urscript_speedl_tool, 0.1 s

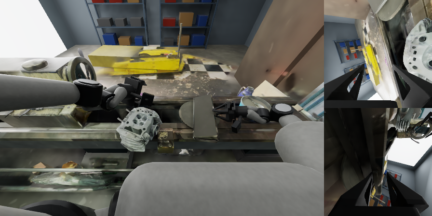R 284 437 390, -83 42 35, -42 -90 8, 36. L -91 312 403, 42 57 71, -29 82 -49, 70. Base. Camera 518, 0 72 70, 100 0 0

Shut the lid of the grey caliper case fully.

speedl(in_tool([-0.007, -0.016, -0.026, 0.05, 0.00, 0.03]), a=5) # right
rq_move(152) # right
speedl(in_tool([0.000, 0.000, 0.000, 0.00, 0.00, 0.00]), a=5) # left
rq_move(55) # left
set_base([0.000, 0.000, 0.00])
